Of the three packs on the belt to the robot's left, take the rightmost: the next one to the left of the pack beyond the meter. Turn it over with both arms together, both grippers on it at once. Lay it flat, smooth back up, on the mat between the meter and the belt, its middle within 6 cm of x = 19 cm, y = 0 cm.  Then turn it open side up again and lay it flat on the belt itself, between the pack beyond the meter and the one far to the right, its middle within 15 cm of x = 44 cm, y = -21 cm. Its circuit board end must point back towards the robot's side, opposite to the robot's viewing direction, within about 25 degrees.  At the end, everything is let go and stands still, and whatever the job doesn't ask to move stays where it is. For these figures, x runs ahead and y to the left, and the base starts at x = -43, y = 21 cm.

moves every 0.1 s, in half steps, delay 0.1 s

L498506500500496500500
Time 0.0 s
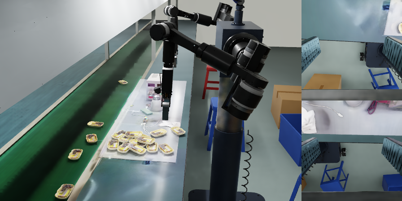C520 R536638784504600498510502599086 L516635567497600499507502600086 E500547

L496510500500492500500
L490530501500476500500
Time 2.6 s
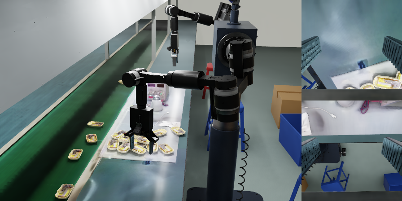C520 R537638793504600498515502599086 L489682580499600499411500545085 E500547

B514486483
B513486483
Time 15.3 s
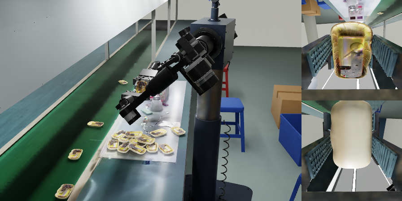C520 R486637672479513403598506479059 L486645675519518596402495520059 E500547

R500502500500500500495
R501502504502500499495 L502500506504502500500
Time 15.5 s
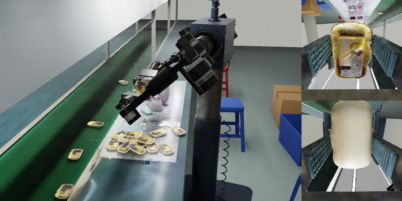C520 R486637672479513403598506479059 L486645675519518596402495520059 E500547

R502500510504500499495 L502500510
R505502535516500496506 L507500540514500497500
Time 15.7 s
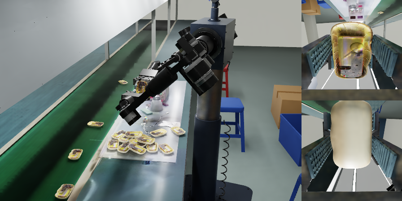C520 R486637673479514403598505479059 L486645675520516597402495521059 E500547

R509506557526500496500 L512502564524500495500
R511508584535500495500 L516502592536500495500
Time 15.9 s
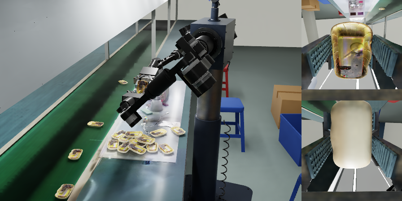C520 R487637679479524405598505480059 L488645682520508598402495520059 E500547

R513510602541500495500 L521504610544500492500
R513508596540500493500 L521500605541500491500
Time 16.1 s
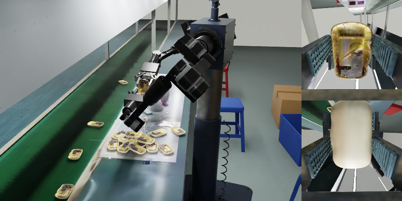C520 R489638689480538410598505481059 L489646693520492598402495519059 E500547

R509506586536500495500 L519500594536502493500
R505504558525500497500 L514500563524502495500
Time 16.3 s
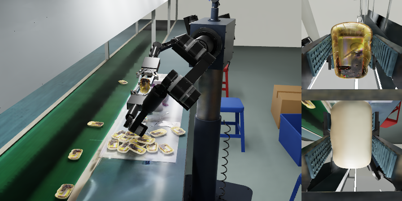C520 R490639698481550415598505481059 L491646703520479596402495519059 E500547

R502502533513500499500 L508500538514500497500
R501502514 L504498516506500500526
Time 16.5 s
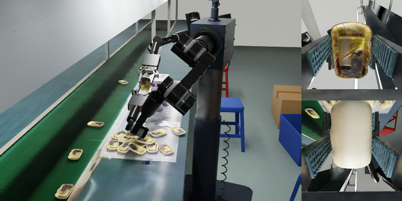C520 R491639702481554418598505481059 L491646708520474594402495519059 E500547

L504500505502500499526
L501500497500500500521
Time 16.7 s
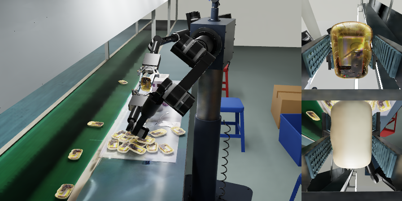C520 R491639703481555418598505481059 L492645708520473594402495519078 E500547

L499500496500500500506
R497510503505492507500 L495500481
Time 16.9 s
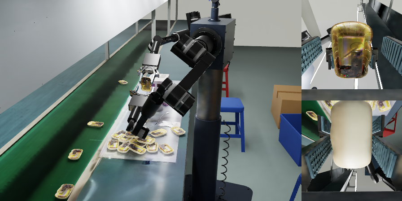C520 R491639703481555418598505481059 L492645708520473594402495519084 E500547

R493518509509484512500 L493502464
R489536515514470518500 L483508445499500503500
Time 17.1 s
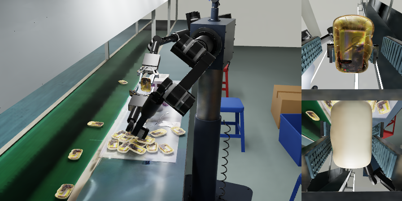C520 R490643705485558420599513491059 L490645703520472594402494519084 E500547

R485550521519458527500 L475512430497502503500
R482558524523450532500 L471520436486504508500
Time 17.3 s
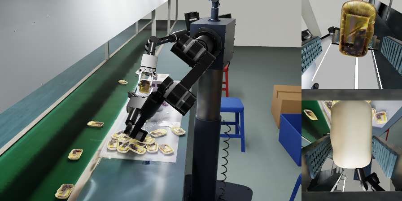C520 R488649707492563423597524509059 L488647696521475594402494520084 E500547

R478564526526444535500 L469528448477506513500
R478566526527444537500 L469530465469508521500
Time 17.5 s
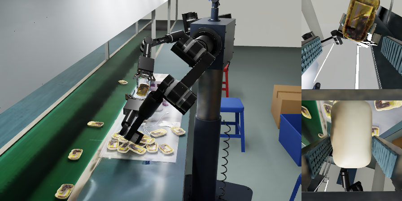C520 R485656711499570428588535532059 L485650691525485596403490523084 E500547

R479566528525444537500 L470532479462510523500
R477566528525444537500 L471532486459512527500
